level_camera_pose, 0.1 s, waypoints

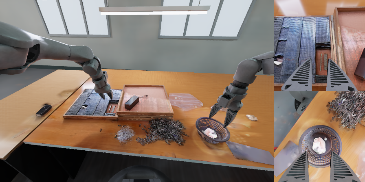R 477 506 451, -4 100 -2, -51 0 86, 74. L -224 505 681, 2 92 39, 100 1 -7, 51. Base. Camera 630, 0 54 84, 100 0 0
R619627363496600498449500586074 L444626420502592539600501493051 B500500500

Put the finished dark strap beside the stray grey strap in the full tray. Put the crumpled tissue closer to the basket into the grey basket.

R619627363495600496449501586075 L444626420503593537600500493051 B500500501
